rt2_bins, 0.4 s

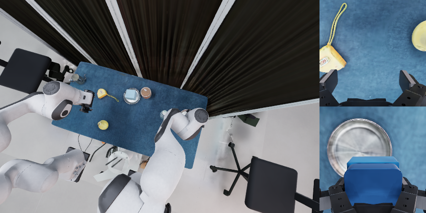R 541 -440 108, 1 0 -100, -98 -20 -1, 59. L 432 222 166, 0 0 -100, -98 -21 0, 85. Camera 418 -278 1002, 17 6 -98, 33 -95 0

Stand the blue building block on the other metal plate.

0 136 124 106 128 128 128 198 128 128 128 128 128 128 0
